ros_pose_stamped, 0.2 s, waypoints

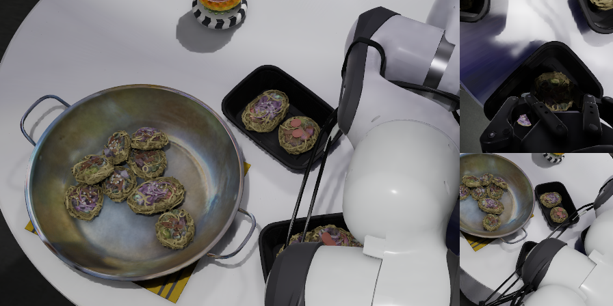R 481 -577 47, -6 10 -99, 96 -25 -9, 63. Camera 141 -13 1105, 40 -25 -88, -53 -85 0
pose: {position: {x: 0.4810, y: -0.5767, z: 0.0468}, orientation: {x: -0.791, y: -0.609, z: -0.007, w: 0.061}}
gripper: {position: 0.0635}

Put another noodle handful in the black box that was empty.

pose: {position: {x: 0.4835, y: -0.5768, z: 0.0477}, orientation: {x: -0.790, y: -0.610, z: -0.009, w: 0.059}}
gripper: {position: 0.0236}
